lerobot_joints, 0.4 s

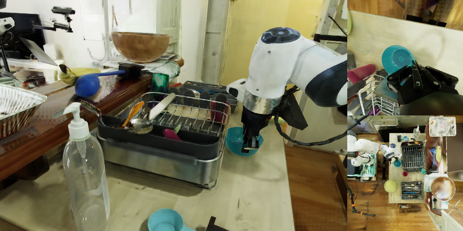R joints -5 3 11 -150 -36 152 24, 428 21 39, 6 -25 -97, -24 93 -26, 4. Camera 420 618 407, 34 -83 -43, -92 -40 4
{"j1.pos": -4.8, "j2.pos": 3.5, "j3.pos": 10.7, "j4.pos": -150.4, "j5.pos": -35.9, "j6.pos": 151.8, "j7.pos": 23.5, "grip.pos": 4}

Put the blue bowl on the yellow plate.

{"j1.pos": -4.6, "j2.pos": 3.0, "j3.pos": 10.4, "j4.pos": -150.8, "j5.pos": -35.4, "j6.pos": 152.3, "j7.pos": 22.9, "grip.pos": 0}
